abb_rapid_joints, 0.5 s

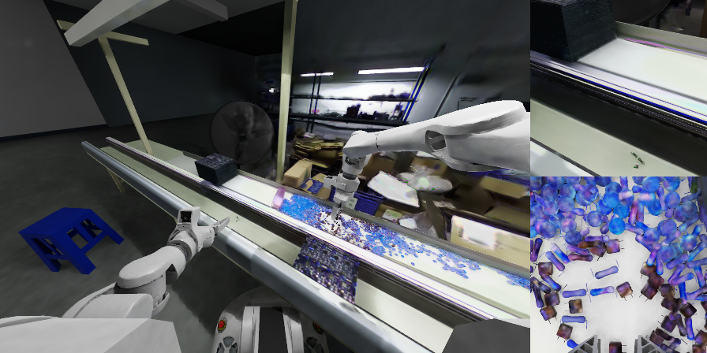R joints 32 -37 -128 -67 70 -59 37, 429 -330 154, 1 0 -100, 66 -75 1, 22. L joints 110 0 -2 -162 -1 60 -1, 311 239 256, 89 0 -46, 0 -100 0, 119. Base. Camera -117 26 709, 86 0 -51, 0 -100 0
T_ROB_R: MoveAbsJ [31.6,-37.1,-128.2,-66.5,70.5,-59.0,37.4], vmax, fine, tool0;
T_ROB_R: g_MoveTo 21.7;
T_ROB_L: MoveAbsJ [109.5,0.0,-2.3,-162.0,-1.2,59.6,-1.1], vmax, fine, tool0;
T_ROB_L: g_MoveTo 118.5;
Set_base [0.0,0.0,0.0];

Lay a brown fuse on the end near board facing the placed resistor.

T_ROB_R: MoveAbsJ [31.0,-37.1,-128.2,-66.6,70.6,-59.1,37.1], vmax, fine, tool0;
T_ROB_R: g_MoveTo 14.4;
Set_base [-0.1,0.0,0.0];
